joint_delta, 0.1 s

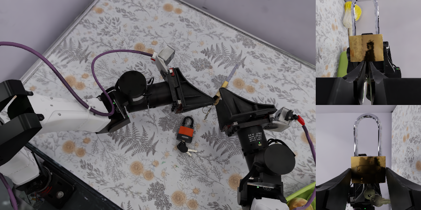R joints 24 107 48 58 -19 90, 416 -15 195, 72 69 -1, 0 -2 -100, 57. L joints -27 102 44 56 18 -85, 392 14 195, 72 -70 -2, -5 -8 100, 7. Camera 139 -6 762, 29 19 -94, 54 -84 0

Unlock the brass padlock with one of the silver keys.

R499503503505486503459 L490442536331466587493
